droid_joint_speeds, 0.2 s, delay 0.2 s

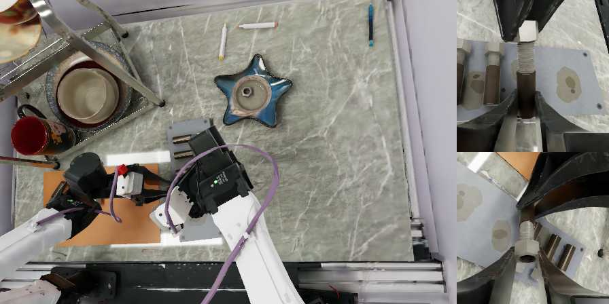R joints 30 106 76 -46 -50 -103, 286 -10 113, -25 75 -61, 70 58 42, 26. L joints -23 101 38 28 61 19, 273 42 70, 3 -96 -27, -97 -9 22, 21. Camera 304 -194 707, 10 15 -98, 3 -99 -14

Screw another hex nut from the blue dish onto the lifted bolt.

[0.08, -0.02, -0.03, 0.07, 0.16, 0.10, 1.00, 0.00, -0.01, 0.00, 0.00, 0.00, 0.00, 1.00]
